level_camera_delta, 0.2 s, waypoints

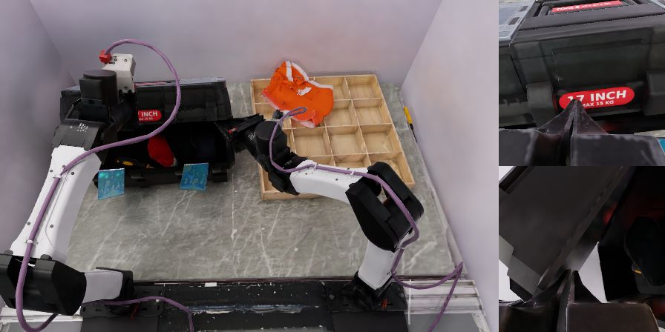R -58 727 579, -53 13 84, 8 99 -10, 3. L -264 660 550, 0 53 85, 100 2 -1, 0. Camera 949, 2 85 52, 100 -2 0

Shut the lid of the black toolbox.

R504527476505508505499 L471467469515497499500
